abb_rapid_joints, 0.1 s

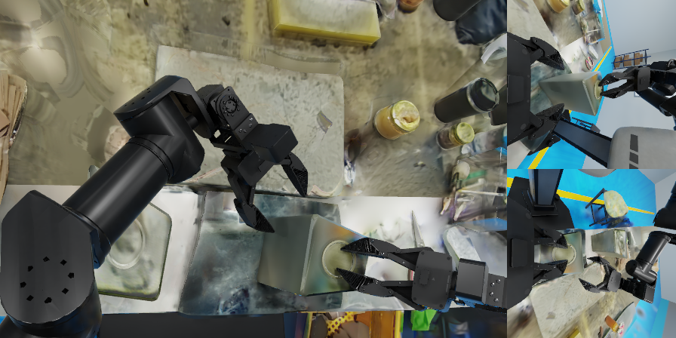R joints 15 -50 -15 -162 -21 71 57, 281 -143 268, 25 63 -73, 94 -34 3, 29. L joints -68 16 -89 -53 44 -20 -86, 366 -76 204, -65 -62 -44, -69 73 -1, 84. Camera 321 201 894, 18 -29 -94, -7 -96 29
T_ROB_R: MoveAbsJ [14.8,-49.8,-14.7,-162.1,-20.7,71.0,57.1], vmax, fine, tool0;
T_ROB_R: g_MoveTo 28.7;
T_ROB_L: MoveAbsJ [-68.4,16.5,-89.1,-53.4,43.9,-19.8,-86.0], vmax, fine, tool0;
T_ROB_L: g_MoveTo 83.9;

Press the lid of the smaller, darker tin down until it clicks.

T_ROB_R: MoveAbsJ [19.9,-45.6,-22.3,-163.8,-20.9,70.0,60.3], vmax, fine, tool0;
T_ROB_R: g_MoveTo 71.1;
T_ROB_L: MoveAbsJ [-68.4,16.8,-89.2,-54.3,43.8,-19.4,-85.4], vmax, fine, tool0;
T_ROB_L: g_MoveTo 83.5;
